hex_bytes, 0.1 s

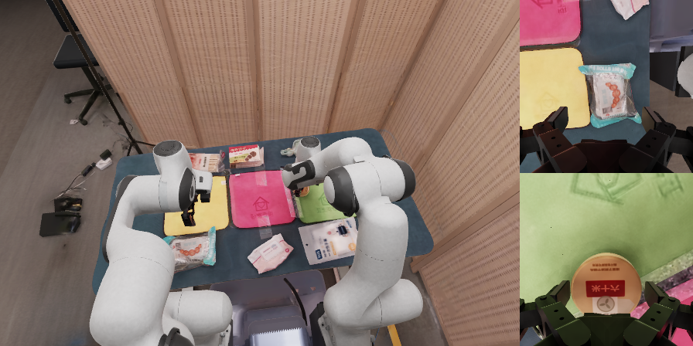R 178 1160 710, 0 100 0, -40 0 -92, 85. L -235 882 447, 0 100 -4, 5 -4 -100, 85. Camera 1182, -1 82 57, 100 1 0

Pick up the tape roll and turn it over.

80080680D80280380A0C1800800800800800800003
